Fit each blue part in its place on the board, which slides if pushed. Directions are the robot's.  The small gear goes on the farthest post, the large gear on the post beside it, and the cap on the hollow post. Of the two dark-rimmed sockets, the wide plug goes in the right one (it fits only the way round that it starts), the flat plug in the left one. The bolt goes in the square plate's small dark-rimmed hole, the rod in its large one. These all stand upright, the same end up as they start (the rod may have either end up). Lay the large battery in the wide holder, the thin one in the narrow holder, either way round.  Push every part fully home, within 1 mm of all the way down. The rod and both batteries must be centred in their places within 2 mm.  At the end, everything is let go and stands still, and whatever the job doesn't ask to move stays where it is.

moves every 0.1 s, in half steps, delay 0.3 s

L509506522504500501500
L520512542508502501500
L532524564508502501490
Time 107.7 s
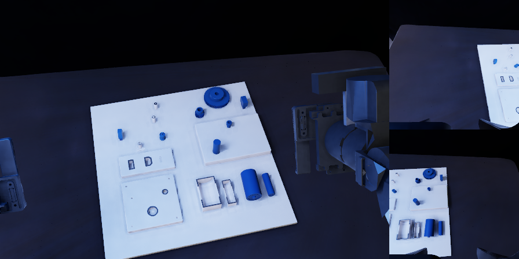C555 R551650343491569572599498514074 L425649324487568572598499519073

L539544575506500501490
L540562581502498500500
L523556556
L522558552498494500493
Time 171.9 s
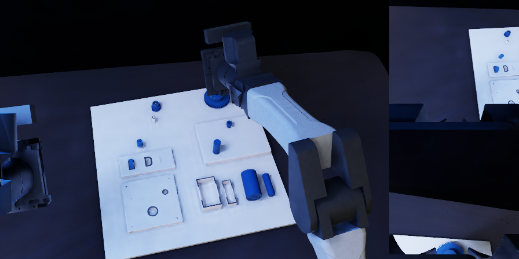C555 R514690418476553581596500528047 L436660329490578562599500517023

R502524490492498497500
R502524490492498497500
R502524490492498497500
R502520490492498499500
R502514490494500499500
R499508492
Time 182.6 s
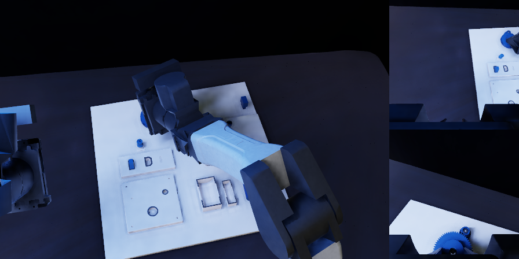C555 R476696397454548574585500553030 L436660329490578562599500517023

hold
hold
hold
R498504500
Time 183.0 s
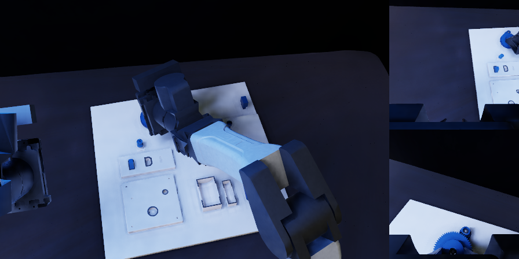C555 R476697397453548574585500553030 L436660329490578562599500517023

R500504500
R502506502500498500490
R506506503500496500490
R504506503500490498490
R500504500500486498490
R500506500500484498490
R500506500500484500490
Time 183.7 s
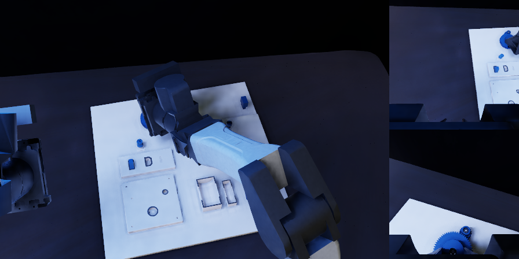C555 R476698397453548574585500553030 L436660329490578562599500517023

R500508500500484500490
R500508498500486500490
R500508498500490500490
R500508498500492500490
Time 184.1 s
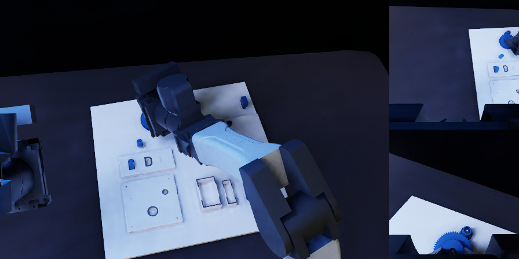C555 R476699397450548572581499558030 L436660329490578562599500517023

R500506498500494500490
R500506498
R500504498
R502504498
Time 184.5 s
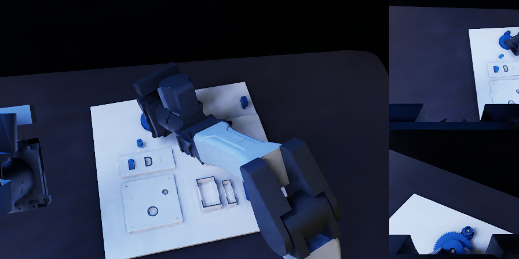C555 R476699397447548570579498561030 L436660329490578562599500517023

R502504498
R502504500
hold
R500504498
R500504498
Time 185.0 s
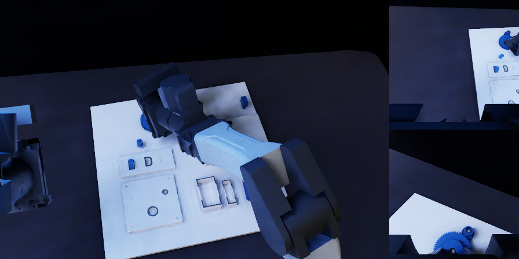C555 R476699397447548569579498562030 L436660329490578562599500517023

R502504498
R502504498
R500504498
R502504498
R500498500
R500492500
R500492500498500500516
R500492500498500500516
R500492500498500500515
R500492500
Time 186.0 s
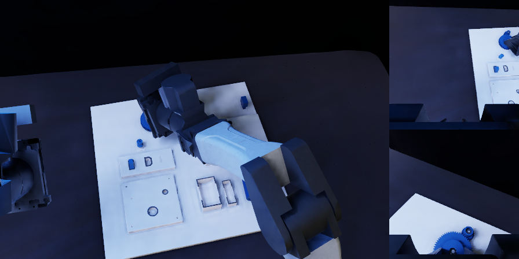C555 R476699397446548569578498563030 L436660329490578562599500517023

R500492500
R500492500
R500492500
R500492500
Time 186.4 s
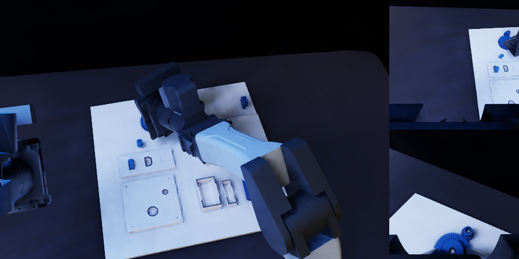C555 R476699397446548569578498563043 L436660329490578562599500517023

R497440508506502503500
R495390515513502508500
R524384516511508508500
R554384515509514506500
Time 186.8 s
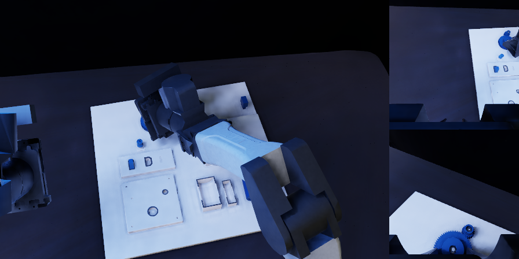C555 R476700397446549568578499563043 L436660329490578562599500517023

R569392513507518505500
R586414510505522505500
R593448503500524502500
R598474497494526499500
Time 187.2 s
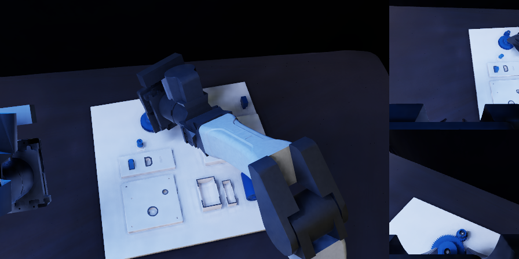C555 R480692399447548570579498561043 L436660329490578562599500517023

R570480495496522499500
R573472498496524501495
R577458500500526502495
R589448502502528502500
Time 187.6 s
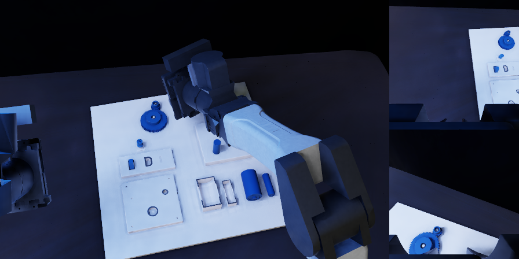C555 R493687401453548574584499554043 L436660329490578562599500517023

R576446504504526503500
R580446507504526503500
R580450505502526502500
R589452502502528502500
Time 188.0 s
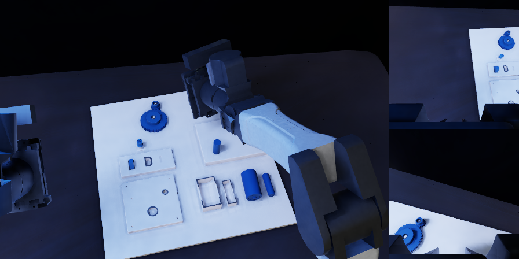C555 R503687402460551576588499547039 L436660329490578562599500517023

R573456500502526502500
R576460506502526502496
R577466512502526502500
R573468514502526502500
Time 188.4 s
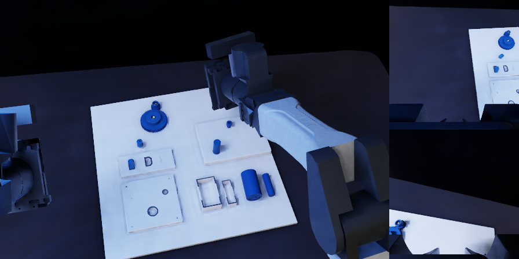C555 R513685405466551579592499540038 L436660329490578562599500517023

R557486509500522500500
R534500503498518500500
R514512498496512499500
R507512497498510500500
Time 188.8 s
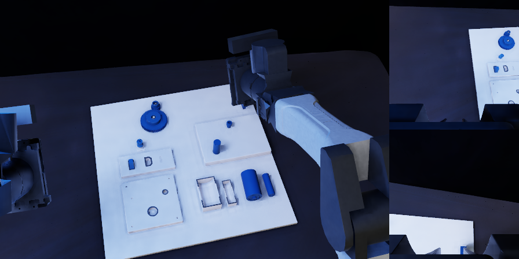C555 R526685407475553581595500530034 L436660329490578562599500517023

R507522497496510499500
R505530495494508499500
R505536495494510499500
R505540495492508499500
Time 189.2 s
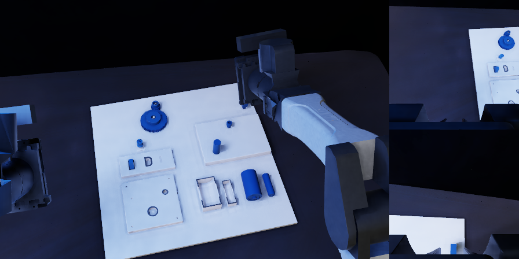C555 R529685407477554581596499527034 L436660329490578562599500517023

R505538495494508499500
R505534495494508499500
R501532494496508499500
R501530494498508500500
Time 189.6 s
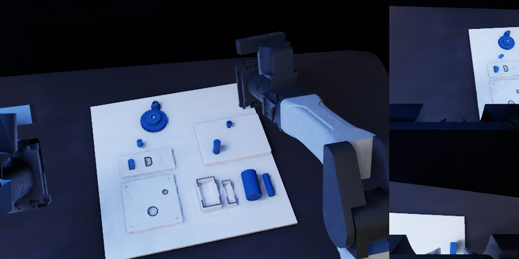C555 R529688407478555580596499527034 L436660329490578562599500517023

R503530494498508500500
R503528494498508500500
R503526496498508500500
R503524496500508500500
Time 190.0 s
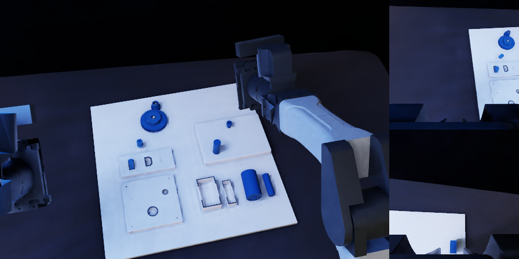C555 R529690407478556580596500527034 L436660329490578562599500517023

R503522496500508500500
R503520496500508502500
R502518498500508500500
R502514500502508500500
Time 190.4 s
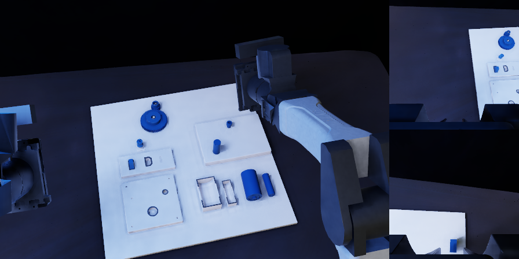C555 R530691407478557579596500527034 L436660329490578562599500517023

R501506504502506500500
R501500504
R497494506
R497492504
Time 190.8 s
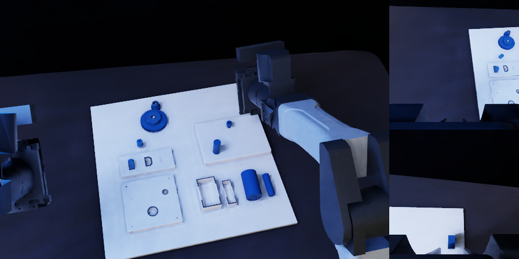C555 R531694406481558579597500524034 L436660329490578562599500517023

R496494501
R496496501
R496496499
R496496499
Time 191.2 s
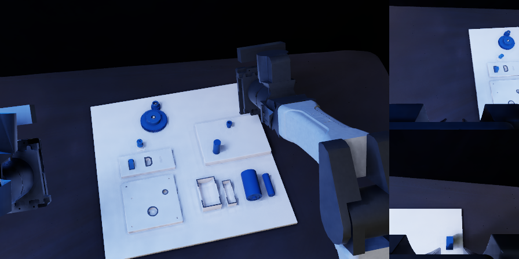C555 R531694407482557580598500522034 L436660329490578562599500517023

R496496499
R496496499
R498498500
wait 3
R495506507
R490512513500498500500
R490514515
R489516518502496500500
R491510519
R491506521
R490500523506498501500
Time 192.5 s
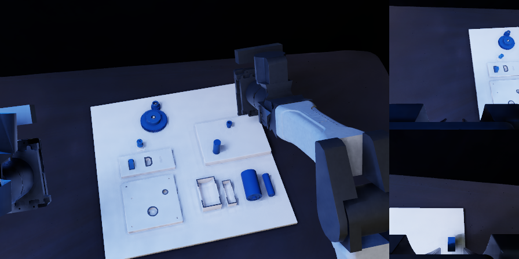C555 R530696407482558579597500523034 L436660329490578562599500517023

R490498523506498501500
R491500521506498501500
R493496517506498501500
R494494515506498501500
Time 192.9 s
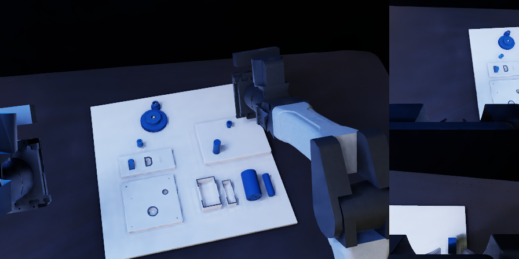C555 R530700408482560578597500523034 L436660329490578562599500517023

R495490515506498501500
R495490515506498503500
R496490514506498503500
R496490514506498501500
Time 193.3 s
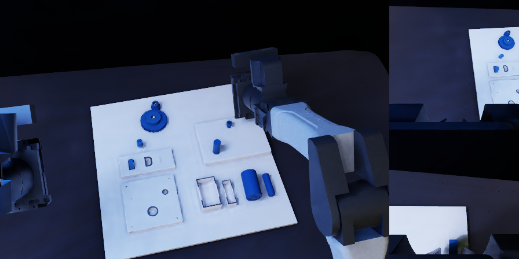C555 R529701409481560578597500523034 L436660329490578562599500517023

R496490512506498501500
R499492508
R499496504
hold
hold
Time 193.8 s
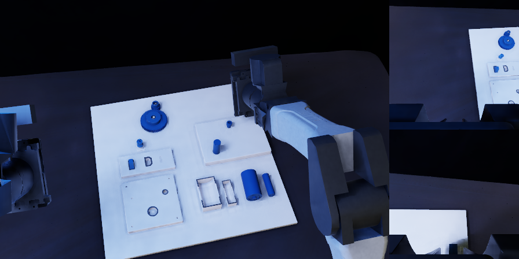C555 R529700410481558579597500523034 L436660329490578562599500517023

hold
R500502500500498500467
R500502498500498500467
R500502500500498500481
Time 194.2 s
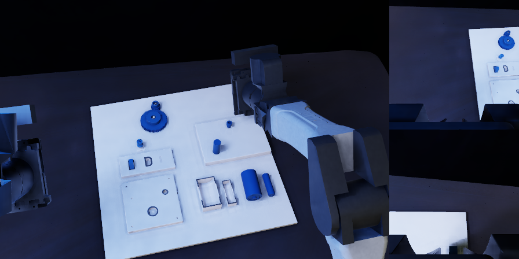C555 R529699410481557580597500523034 L436660329490578562599500517023

R500502498500500500492
R500502498498500500492
R502502498498500500492
hold
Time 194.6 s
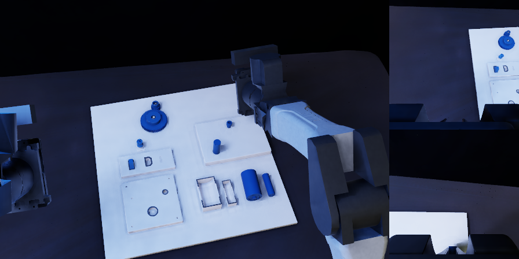C555 R528699411480557580597500524009 L436660329490578562599500517023

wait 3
R497454506506500501492
R494406511512500502492
R475398492508500501492
R459400467504502499492
R453414452
R439428440499504496492
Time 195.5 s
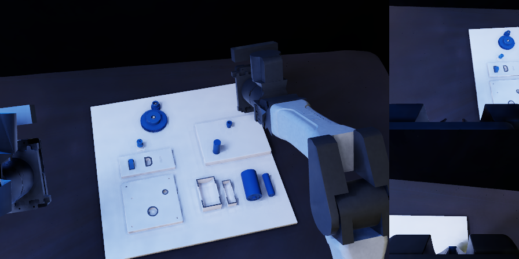C555 R528696412480555581597500524009 L436660329490578562599500517023

R442450432497508495492
R448474423491512494492
R471488430489514494492
R472486433491514494492
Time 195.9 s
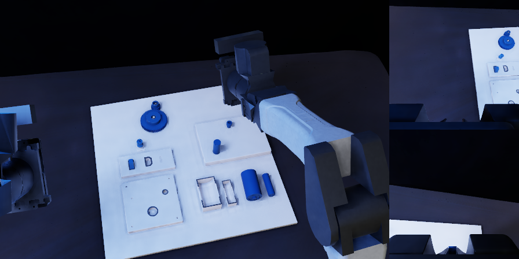C555 R517687409476552582596499529009 L436660329490578562599500517023

R470476434493516495492
R460466431495516495492
R467462440496514497492
R463464439496514497492
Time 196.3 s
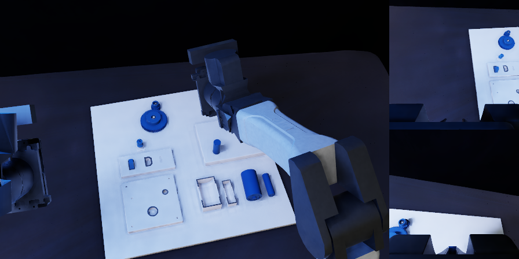C555 R507688401477556580595497529009 L436660329490578562599500517023

R465470440495516495492
R460474435493516493492
R470470447495516495492
R464468448497514495492
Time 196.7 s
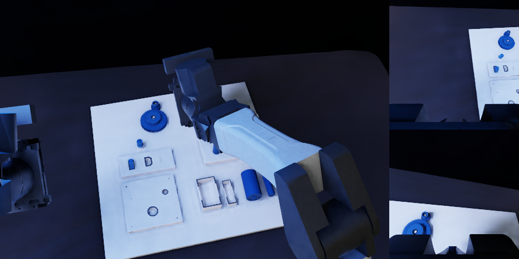C555 R497687393479558579595495530009 L436660329490578562599500517023

R464472450497516495492
R458480445495516493492
R467486450495516493492
R464496448495514493492
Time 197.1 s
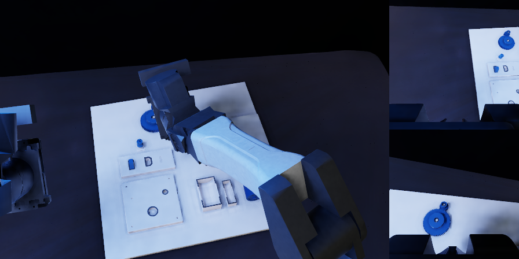C555 R488688386481562577595493530009 L436660329490578562599500517023

R470510447491516491492
R474518449490516488492
R483518455492514489492
R502528464491514491492
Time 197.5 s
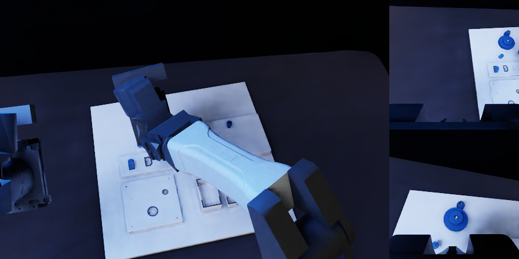C555 R477684378482561577595492529009 L436660329490578562599500517023

R518536475493514491492
R525540484493514491492
R527542484494514489492
R527544482494512489492
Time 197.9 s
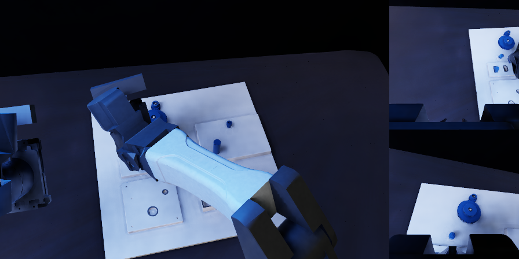C555 R471685373484564575595490529009 L436660329490578562599500517023

R527542482493512491492
R525542482493510491492
R523544481495510491492
R523540483495510493492
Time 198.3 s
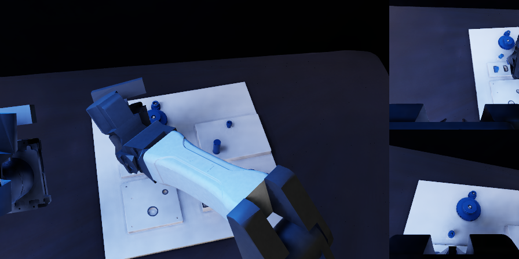C555 R471688372486565575596489527009 L436660329490578562599500517023

R521538485497510493492
R516530488499510496492
R516526490499510496492
R514522490499508496492
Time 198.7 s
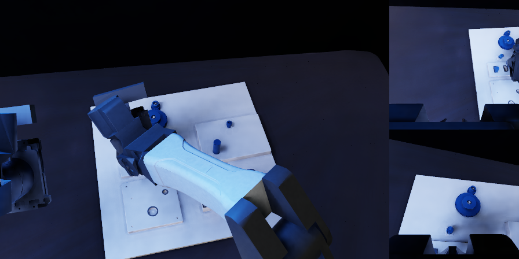C555 R473691371488566574596488526009 L436660329490578562599500517023

R514520490501508496492
R513518492500508498492
R513518492500508498492
R509512493500508498492
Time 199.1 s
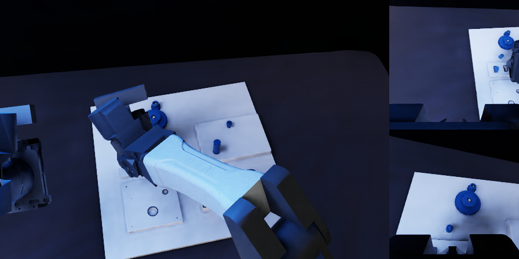C555 R473692371489567574596488526009 L436660329490578562599500517023

R502502498
hold
hold
hold
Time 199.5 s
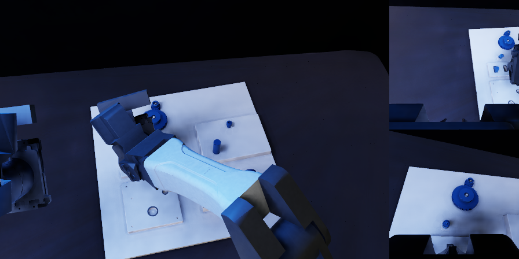C555 R475695370492567573596486524009 L436660329490578562599500517023

R500504500
R501510496
R501512496
R501514496
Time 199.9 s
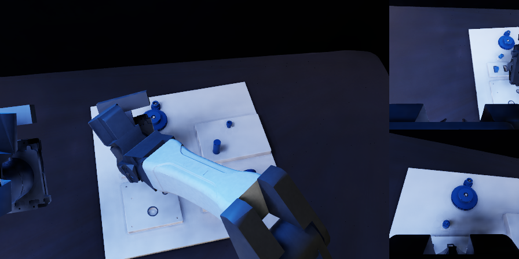C555 R475695370493567574596486522009 L436660329490578562599500517023

R498508498
R496508499
R498512498
R498512498
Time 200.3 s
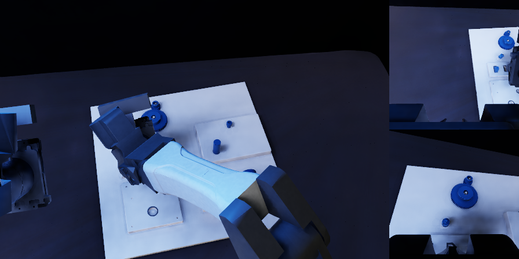C555 R475696370493567574597486522009 L436660329490578562599500517023

R500514498
R500512498
R500510498
R500510498
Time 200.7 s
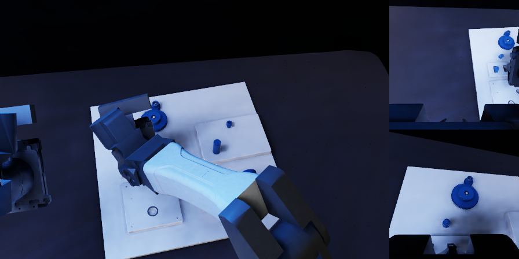C555 R475696370492566574597486522009 L436660329490578562599500517023

R500508498
R500508498
R500506498
hold
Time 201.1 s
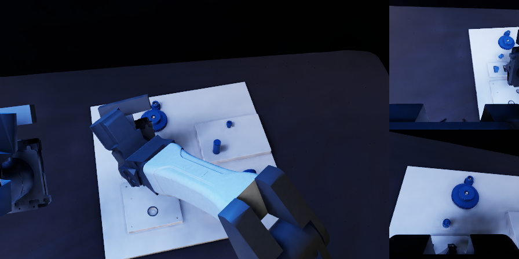C555 R475697370492566575597487522009 L436660329490578562599500517023

hold
hold
hold
R498502500
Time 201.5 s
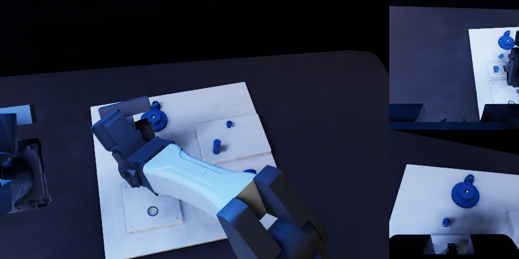C555 R475698370493567574597486522009 L436660329490578562599500517023

R496502501
R495502503
R497504506
R498504510
R498504510
R498504510
R500504512
R500506512
R500506512
R498506510
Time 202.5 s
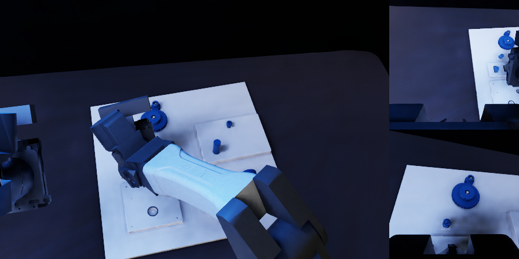C555 R474698370493566575597486522009 L436660329490578562599500517023

R499506508
R501506508
R501506506
R499504504
R498494502
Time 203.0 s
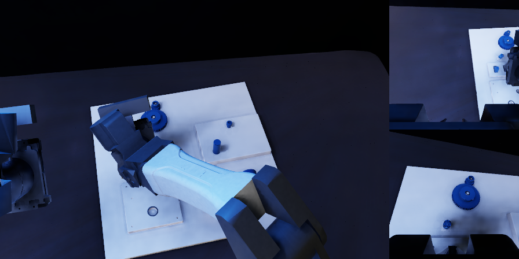C555 R474698370493566575597486521009 L436660329490578562599500517023

R498492502
R498492502
R498492502
R498492502
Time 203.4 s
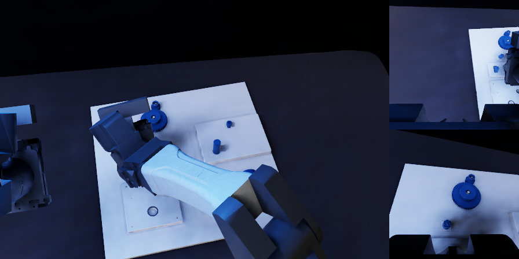C555 R474700371494566575597485521009 L436660329490578562599500517023

R498492502
R498492502
R501496496505502507492
R503498492508502515492
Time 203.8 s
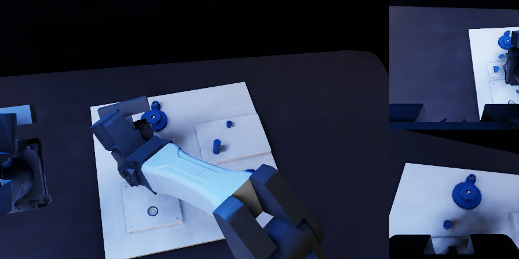C555 R474700371493567574596485522009 L436660329490578562599500517023

R503500492508502515492
R503500492507502519492
R503500492507502521492
R503500492504502523492
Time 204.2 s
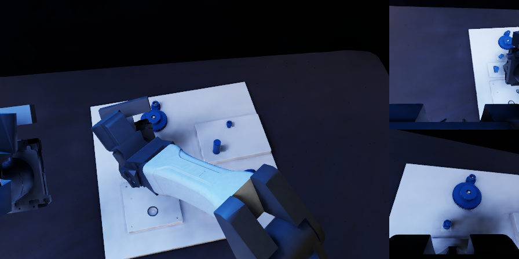C555 R474700371491566575597487522009 L436660329490578562599500517023

R503500492500502522492
R503500492499502518492
R503502492499502516492
R503502492498502512492
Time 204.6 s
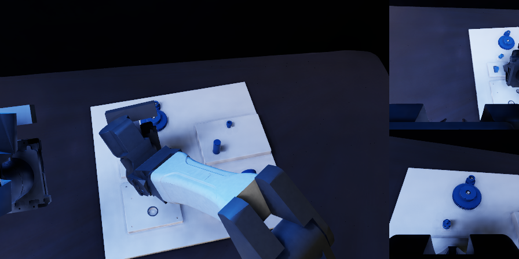C555 R475700371487562577597492523009 L436660329490578562599500517023

R503502492498504512492
R503502492498504510492
R503502492498504510492
R503500492499502508492
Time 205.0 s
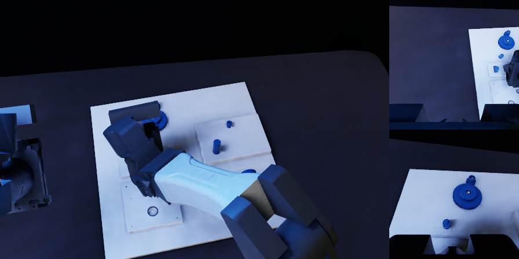C555 R475700371485562577597495523009 L436660329490578562599500517023

R503502492
R503502492
R501502494
R501502494
